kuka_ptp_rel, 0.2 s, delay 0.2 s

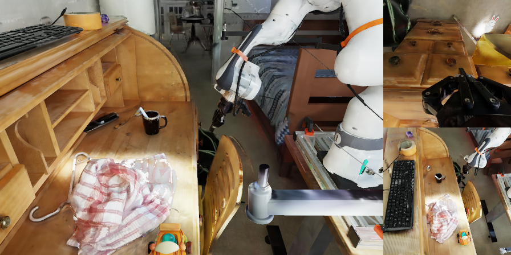R joints -82 47 39 -133 27 188 -88, 424 -351 -30, 44 3 -90, -7 100 0, 0. Camera 469 652 532, 4 -87 -48, -100 -5 0

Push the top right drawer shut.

PTP_REL {A1 2.99, A2 3.16, A3 -1.84, A4 2.93, A5 0.72, A6 2.42, A7 1.97}
GRIP(0.7)
